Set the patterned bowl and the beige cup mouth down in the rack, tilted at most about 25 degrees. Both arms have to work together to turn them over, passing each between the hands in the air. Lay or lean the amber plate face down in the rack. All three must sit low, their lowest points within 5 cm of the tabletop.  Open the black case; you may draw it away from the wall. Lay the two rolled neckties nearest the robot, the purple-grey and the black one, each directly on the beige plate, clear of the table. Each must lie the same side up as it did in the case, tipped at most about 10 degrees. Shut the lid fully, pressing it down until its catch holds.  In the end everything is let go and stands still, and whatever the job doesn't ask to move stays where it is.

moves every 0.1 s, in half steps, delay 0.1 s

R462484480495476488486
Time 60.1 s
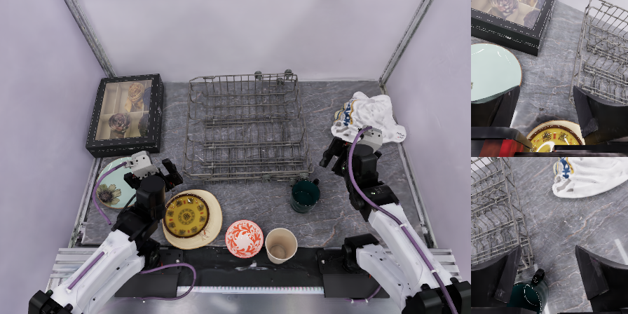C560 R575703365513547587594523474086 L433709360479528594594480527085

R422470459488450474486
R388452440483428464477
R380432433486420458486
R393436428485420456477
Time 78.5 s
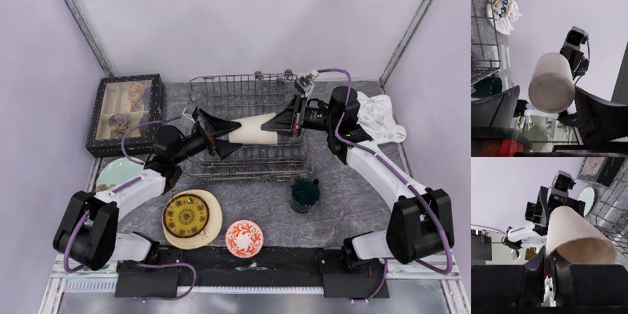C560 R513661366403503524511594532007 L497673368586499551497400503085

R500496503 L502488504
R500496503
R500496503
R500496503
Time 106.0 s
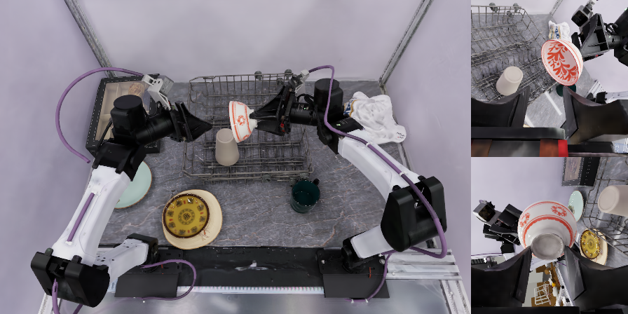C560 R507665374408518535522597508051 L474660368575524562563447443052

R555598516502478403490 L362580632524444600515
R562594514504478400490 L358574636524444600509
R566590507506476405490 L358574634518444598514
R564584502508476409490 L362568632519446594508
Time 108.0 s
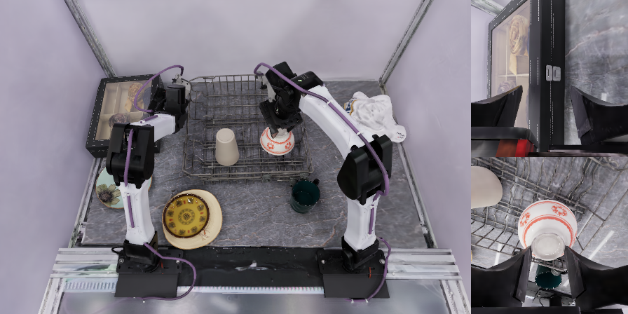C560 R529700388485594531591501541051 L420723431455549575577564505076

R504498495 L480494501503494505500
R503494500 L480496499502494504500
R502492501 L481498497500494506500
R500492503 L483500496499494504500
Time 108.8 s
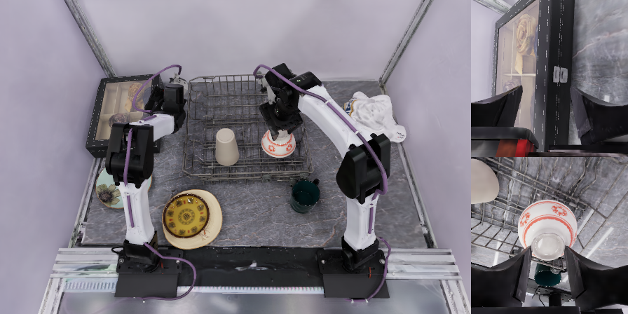C560 R530701386487595529591501541051 L418722431451546574575566508076

R497492503
R499494502
hold
hold
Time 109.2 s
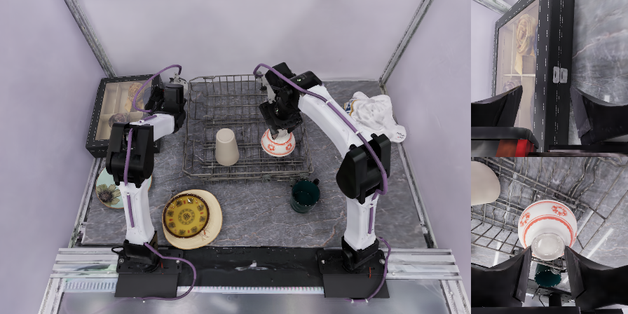C560 R529701387486595530591501541051 L418722432451546574575566508076

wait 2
R500526500 L493506502
R500554500 L483510507
R498578499 L474514512
R498584499 L468516515
R493564508507500504490 L470516519
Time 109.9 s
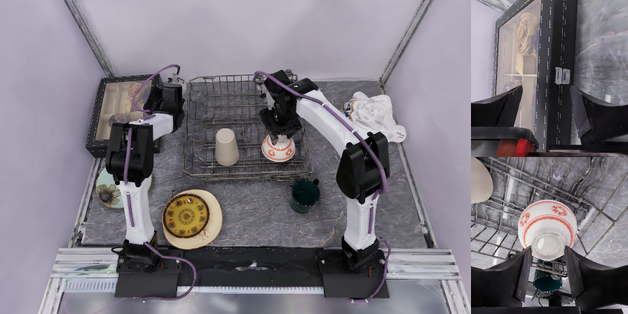C560 R530708386488596527591500541051 L416723432450546573574566508076

R493550515510500506490 L475514523503502497500
R493542515513500506490 L489506522505504497500
R495542512510500506490 L490502515505502497500
R495536509509500505490 L489488509
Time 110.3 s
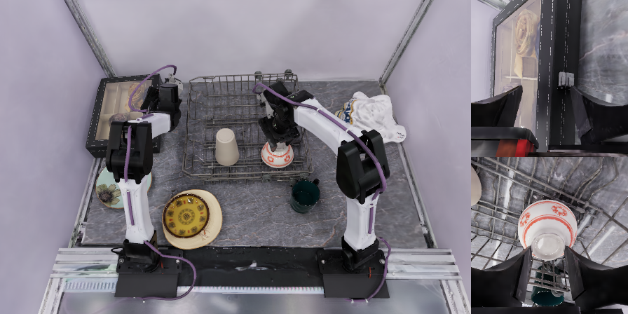C560 R530719386488596527591501541051 L412725434450547572574566508076

R495526509507500504490 L488476508
R495522509507498504490 L486466507
R496526505506500502490 L485456505
R500526500 L483446504
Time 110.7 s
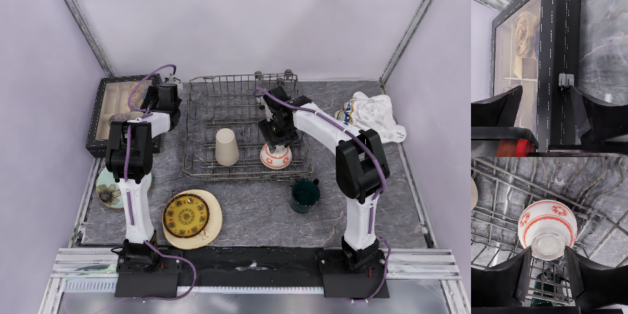C560 R529723387486595529591501541051 L412725434451548573575566507076

R501520498 L482438503
R501514498 L475422507506496508500
R501514496 L468410512507492517500
R501514496500498500523 L462394517507488525500
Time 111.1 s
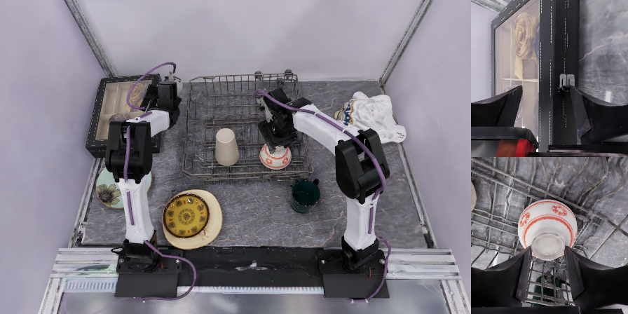C560 R529724387486594530591501541051 L412724435452550572575566504076

R503512497500500500523 L454386516509484532500
R503512497498500499522 L449374514512476542500
R502508494 L441368510514472551500
R502470494 L439374500510468556500
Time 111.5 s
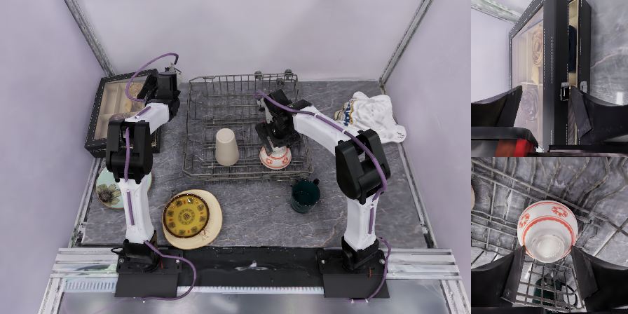C560 R529725387485594531591501541072 L411714438447545571568574504077

R505436491 L434370493510466559500
R508402488 L424356490513462559500
R505374488500498500500 L417344486514462560500
R498372459510478498500 L408340484516460558495
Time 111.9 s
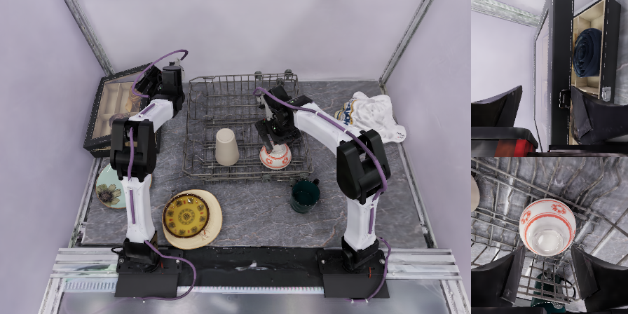C560 R529719387486594531591501541072 L408704439434533568548588503077

R493382425518456494500 L405346481514462557495
R484400396525436490500 L392358481514464551489
R473416384530422486500 L385366477515468547492
R468436390534418485500 L378378476514474539488
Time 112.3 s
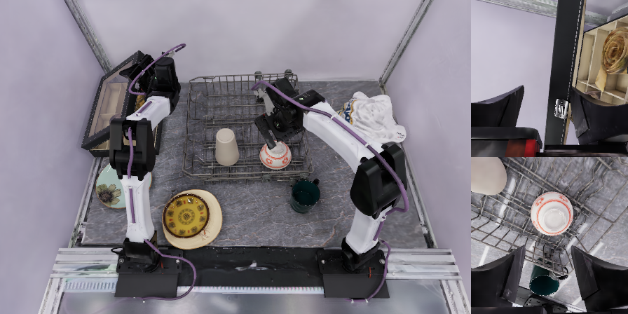C560 R527702379479590538583496556072 L398688440421513560523597509068

R469450404537418485500 L378388476514480533493
R462464419540416487495 L379402480512486526491
R455472427543416487495 L378414482509492521495
R447488433545412488488 L384432487507498514500
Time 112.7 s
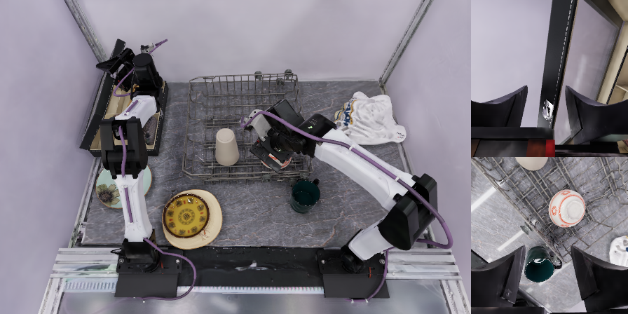C560 R522694361467585542554480582070 L381677438415500553508599512058

R439498436546412490491 L394446491505502510500
R432510441548410491485 L410458494505506507500
R427516444549410492490 L425464496505508504500
R422520446549410495484 L438470499505508504500
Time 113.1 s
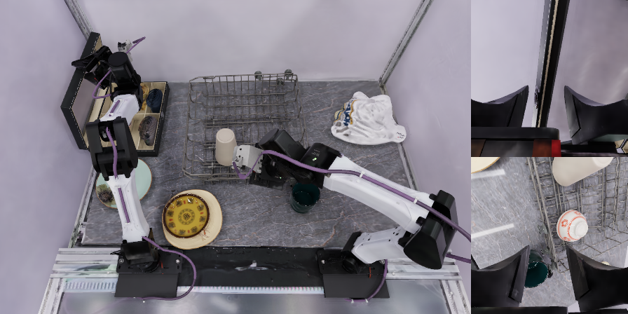C560 R515696349454579540513461591055 L365673435413497550504599513056

R420520446551408496490 L443474501503508503500
R415518445549408498485 L465476504503510503500
R411514441548406499490 L482484508502510501500
R405520439547404501483 L498490511502510501500
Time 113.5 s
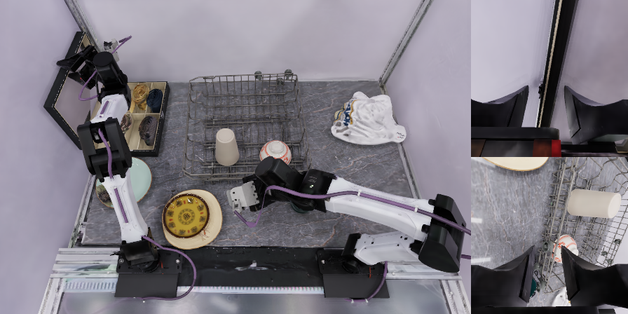C560 R507703340442574534473444578037 L355670433413495549503599514055

R402528439547402501489 L508492515502512501500
R400542448544408501491 L542494494501512498500
R395556457540412500500 L576500473500510497500
R394568469534422500500 L610518450499512470500
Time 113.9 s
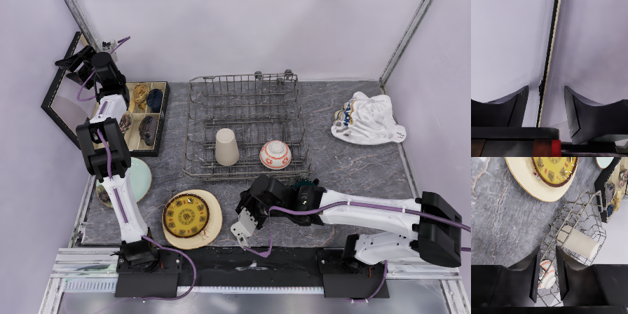C560 R496710332433571522444432547023 L355672433413496550503599512055

R398570478530430502500 L636514438504512443500
R399568482526436504500 L640526430504510413507
R401568483524438505500 L628548426499508394508
R425542483518454507500 L618578419491506382511
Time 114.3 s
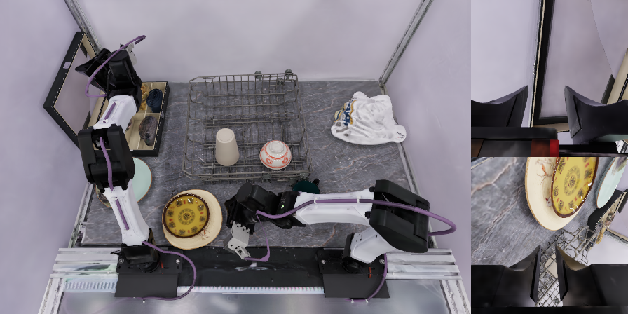C560 R485723331432572511430431520022 L375672428420515558526596511059

R445512484511468509500 L619600421485508373505
R458482487505480512500 L633612414480510367508
R466478487501484511500 L644608410479512365505
R472484486498488509500 L643602412481508370508
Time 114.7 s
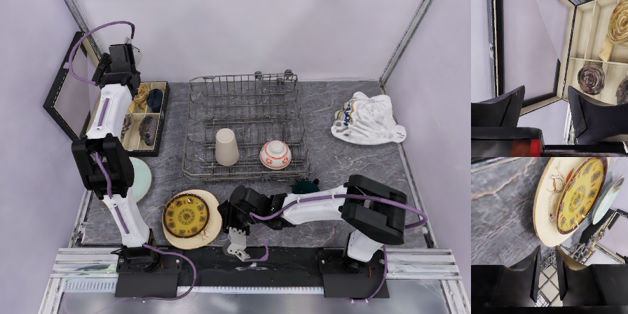C560 R480729330430572507429430506022 L390683421443556560572569505070

R476488488498490506500 L637592418481506375505
R479488490498492506500 L604590434478498397500
R482492493499494504500 L581598449474494417500
R490500494 L558608460467492437500
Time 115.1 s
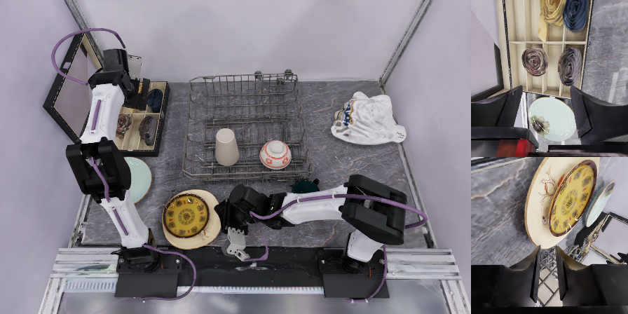C560 R478727329428569504431428503022 L405695413480581555597524499076

R498506496 L543624469462492452500
R501506496 L531608474466494466500
L521570476477496478500
L518526479488498487500
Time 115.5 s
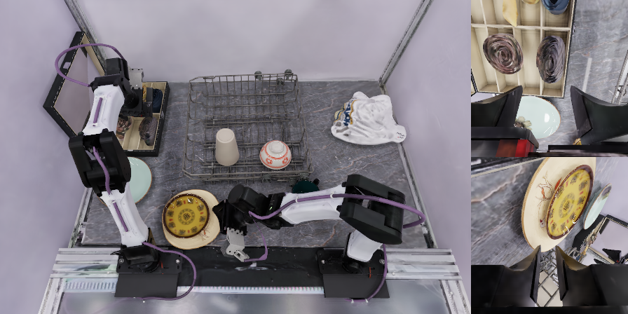C560 R477727329427569502431427503022 L409709410496590543600505500076

L514508483495498490500
R503502503 L513506482494498492500
R503502503 L512506484494498492500
R503502503 L509506484495498493500
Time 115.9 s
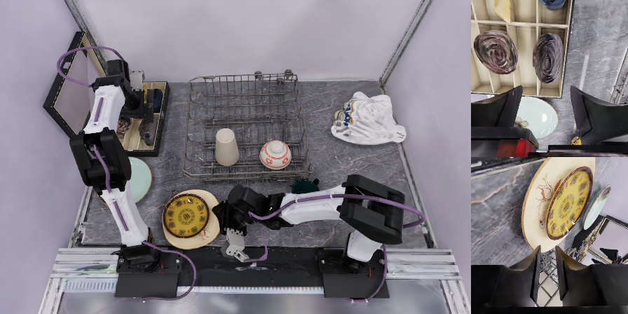C560 R477727328427569502431427503022 L410711410498591542600502501076

R503502503 L507506485495500496500
R503502503 L504504490
R503502503 L501500493
R503502503 L498494499
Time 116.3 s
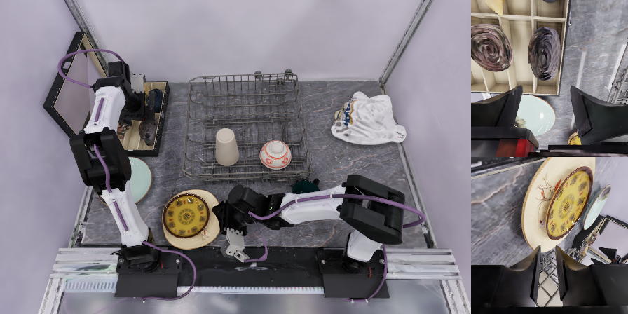C560 R477727328427569502431427503022 L411712408500592539600499501076

R503502503 L498494499
L497494500
L497494500
L499492502
L497492500
L499494502
L499496502
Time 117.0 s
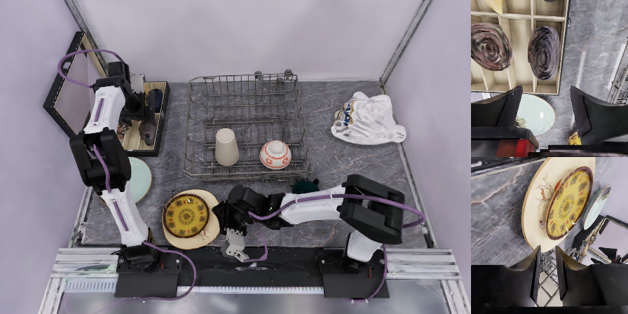C560 R477727328427569502431427503022 L411712408500592539600499501076

hold
hold
hold
R490514502 L496520507
R477526502 L495538515500504500500
